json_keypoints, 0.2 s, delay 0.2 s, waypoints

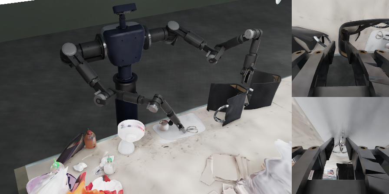R 549 172 23, 14 52 -84, -97 26 -1, 30. L 547 655 262, 5 -13 -99, 4 -99 14, 26. Camera 1723 -726 1282, -73 38 -56, 46 89 0
{"right": {"points": [532.0, 109.6, 124.0, 573.7, 165.0, 22.8, 525.0, 178.0, 22.5]}, "left": {"points": [541.4, 671.6, 381.0, 548.1, 632.8, 265.4, 546.4, 678.2, 259.1]}}

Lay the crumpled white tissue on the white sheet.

{"right": {"points": [525.9, 82.2, 158.3, 568.1, 136.6, 56.6, 518.0, 150.0, 56.3]}, "left": {"points": [542.4, 670.4, 380.7, 548.2, 631.2, 265.0, 546.9, 678.4, 258.7]}}
